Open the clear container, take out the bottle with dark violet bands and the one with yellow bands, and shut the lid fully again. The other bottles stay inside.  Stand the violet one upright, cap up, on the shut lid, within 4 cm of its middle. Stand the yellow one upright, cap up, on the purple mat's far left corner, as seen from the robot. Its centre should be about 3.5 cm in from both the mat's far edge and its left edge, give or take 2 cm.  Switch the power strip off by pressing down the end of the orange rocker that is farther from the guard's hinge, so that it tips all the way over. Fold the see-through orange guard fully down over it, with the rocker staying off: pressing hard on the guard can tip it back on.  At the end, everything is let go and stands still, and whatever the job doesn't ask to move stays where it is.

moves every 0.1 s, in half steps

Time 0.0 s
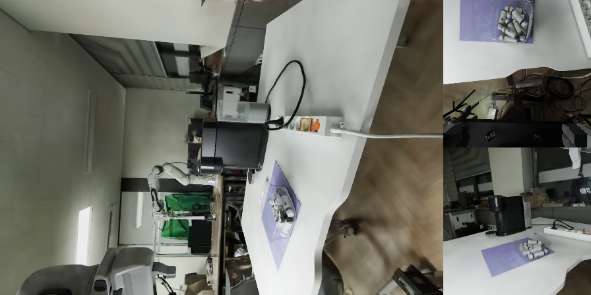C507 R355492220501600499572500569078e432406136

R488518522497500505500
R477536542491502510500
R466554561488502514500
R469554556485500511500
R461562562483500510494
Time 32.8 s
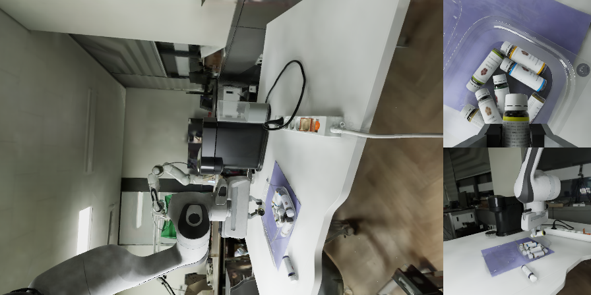C507 R314555265499600499542501591022e368425199

R508480492
R505490497
R500492500
R498490501
R497490503
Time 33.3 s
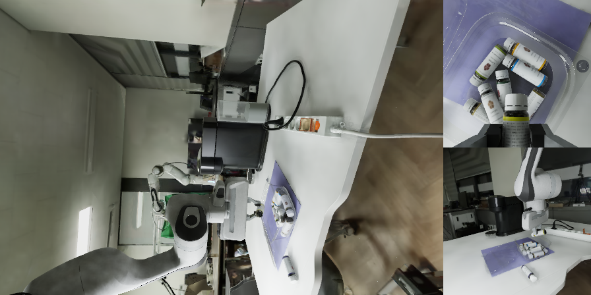C507 R315554264500600499541500591022e368424197

R499492504
R500496502
hold
hold
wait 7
R486502474501494504500
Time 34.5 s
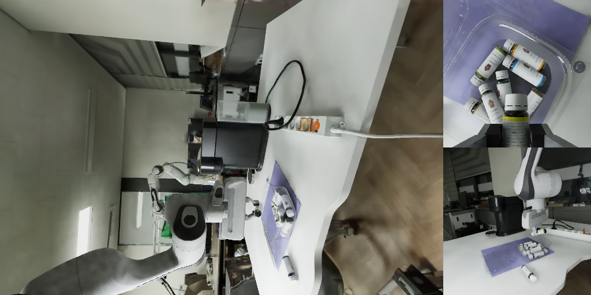C507 R315553264500600499540500591022e369423197

R475502446502488509500
R462502422503482513500
R468498432505486514500
R469492428504484516500
R471488427504484517500
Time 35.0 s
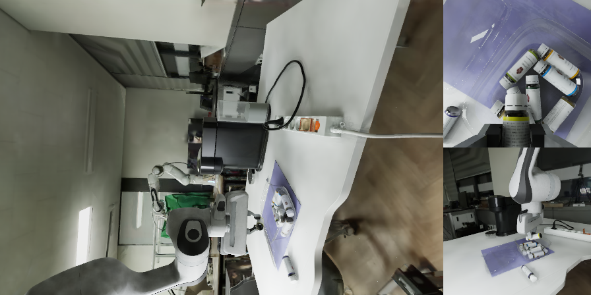C507 R309555252496600500530501595022e368422195

R467486419503482519500
R475488436502488517500
R474488433502488517500
R472488433502488517500
R468488424503484519500
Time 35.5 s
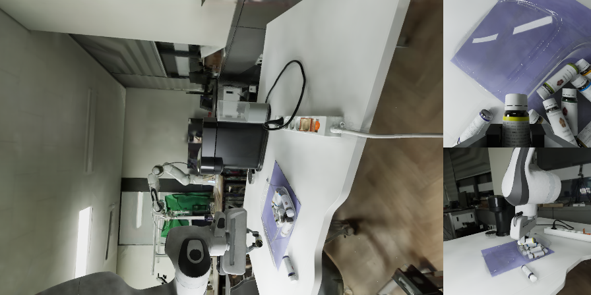C507 R303554239488599500519503598022e369419192

R476490440502490517500
R477490438502488517500
R475490436502488517500
R469488426503484519500
R477488445502490515500
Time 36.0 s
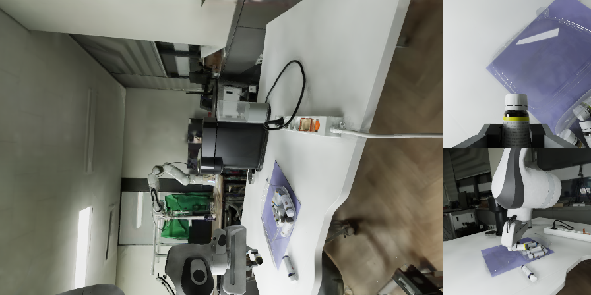C507 R297554225480598498507503600022e369419190

R476492440502490515500
R475496438502488515500
R469500428504486517500
R477500446502490515500
R476520448502490515500
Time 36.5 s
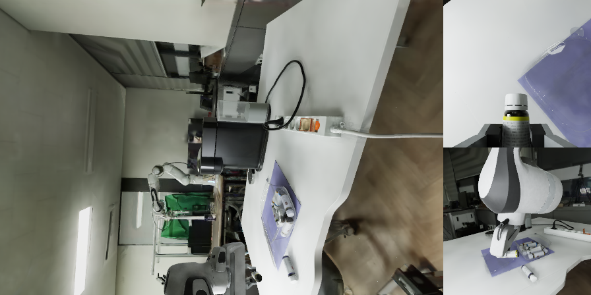C507 R292554212473596497497502600022e369418189

R475540452502490515500
R470558447502490517500
R475552461501494513500
R474564466499494512500
R474570473499494510500
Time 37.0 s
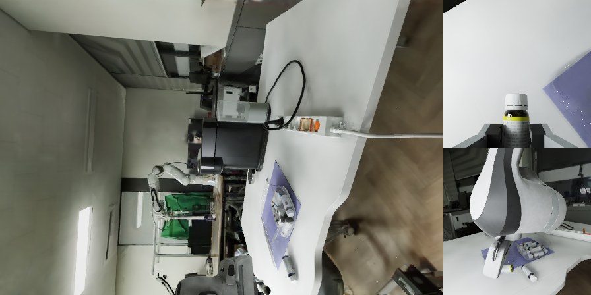C507 R289561201468595495488501599022e363425193

R469570477501494513500
R469572486501498511500
R469568492500500508500
R471562499500500508500
R474544506502502507500
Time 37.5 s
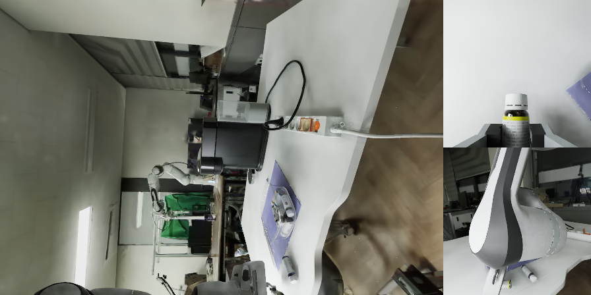C507 R288572197466594493485502599022e357434198

R477536511502502507500
R479530511503502505500
R481522512503502505500
R481518512503502505500
R482514512503502505518
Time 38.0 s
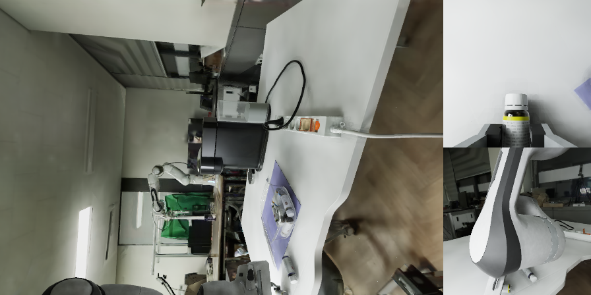C507 R287575197465594493485502599025e356437200

R483510510503502505518
R483510510505504505512
R483510510503504505500
R485512509
R490510506
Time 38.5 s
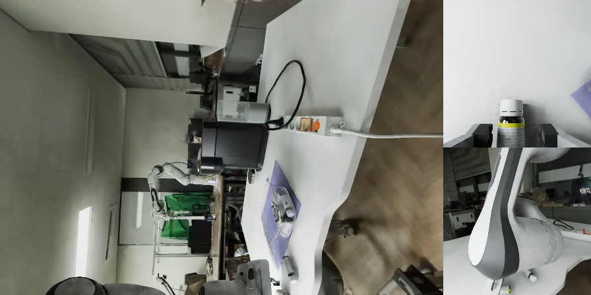C507 R285576198464593494486500599039e355438200

R495508503
hold
R500498500502500492500
R502494499503500486500
R504492499504500470500
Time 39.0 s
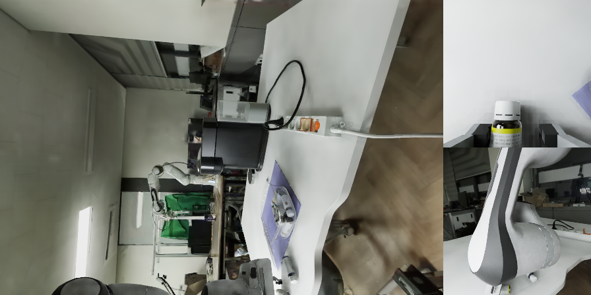C507 R285579199466594496485499599039e352440197

R505484495505502458500
R505476495505504450500
R508474494505506448500
R510474494505506450500
R512478495505508450500
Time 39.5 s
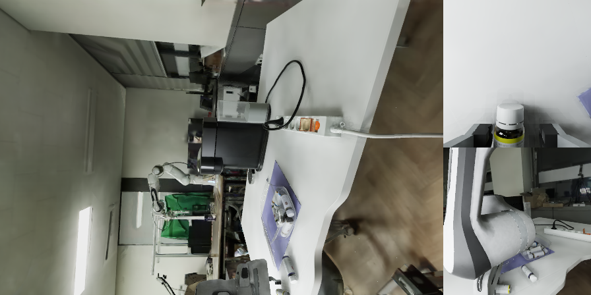C507 R285577198495600501483499598039e345435173

R517482498505508450500
R518488501505508448500
R518492503506508446500
R515500504506506446500
R514504503508506446500
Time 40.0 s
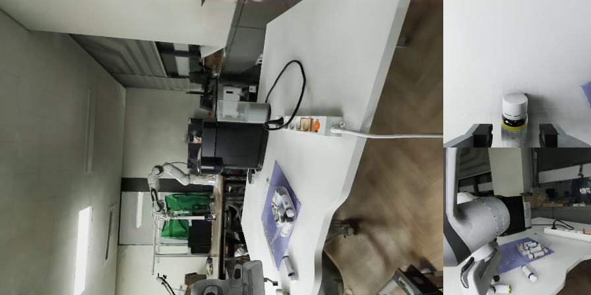C507 R286575198527596504483500599039e343436163

R514506503508506446500
R512506503509506449500
R512504503508506453500
R510502502508506463500
R510500502506506470500
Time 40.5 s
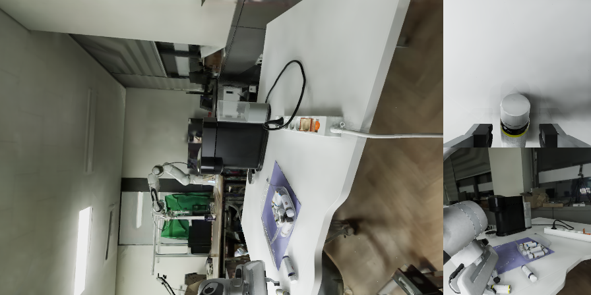C507 R287576198550586508483500599039e338444160

R510502502503506480500
R512502503502506486500
R512500501502506490500
R514500502502506492500
R515498500500506492500
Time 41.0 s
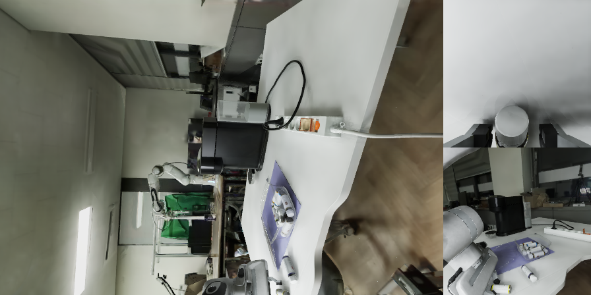C507 R287578198554584509483500599039e336448160

R515496500500506492500
R513494499500506492500
R513492499500506492500
R513492499500506492500
R513492499500506494500
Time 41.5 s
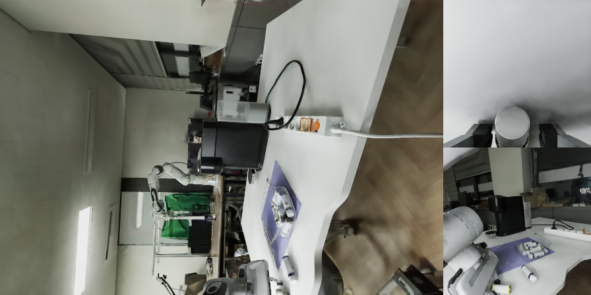C507 R287578198555583509484500599039e335449160

R511494499500504494500
R508494500
R506496501
hold
hold
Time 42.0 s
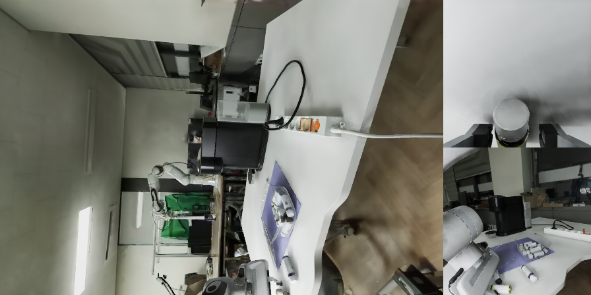C507 R289578198558581508485500599039e335449160

hold
R499500496
R499500496
R499498496
hold
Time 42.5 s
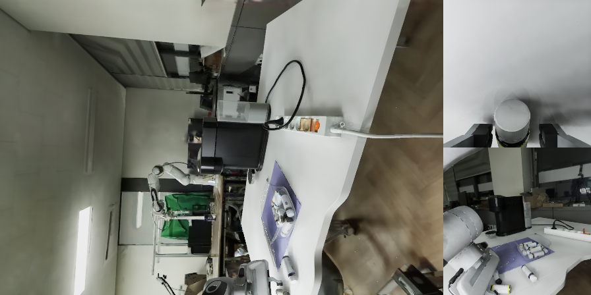C507 R288578198557581508485500599039e335449161

hold
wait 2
R500498500500502500495
R500498498500502500495
R500498498500500500490
R500498498500500502490
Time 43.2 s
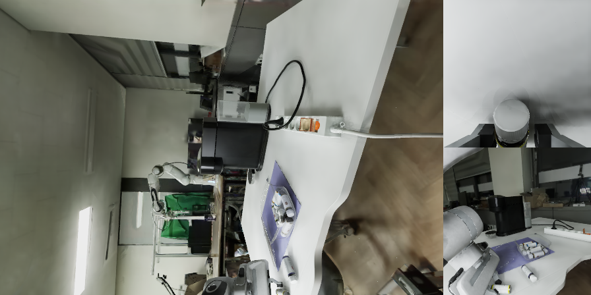C507 R288578198558581508486500599027e335449161

R500498498500500502495
R500498500500500502490
R500498500500500502495
R500498500500500500495
R496468507500500506495
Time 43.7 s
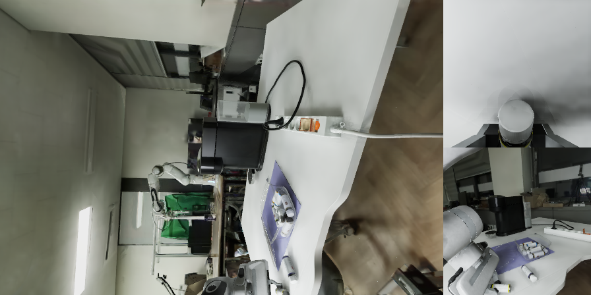C507 R288577198557582508486500599023e336448161

R492438514499500510505
R479398534497500520500
R473370549497500528500
R469376564494498540500
R468394570492496546500
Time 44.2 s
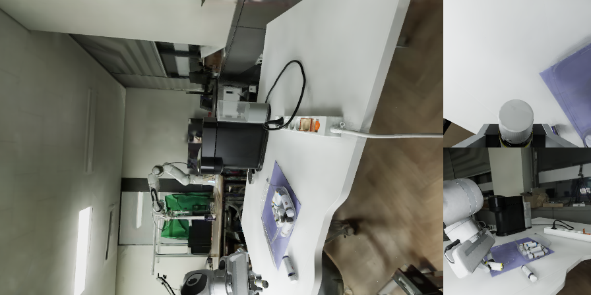C507 R280559205544589507487499599023e342438165

R471438571491496551500
R470476569489496551500
R468502562488496553500
R462514558488498555500
R458514557488498555500
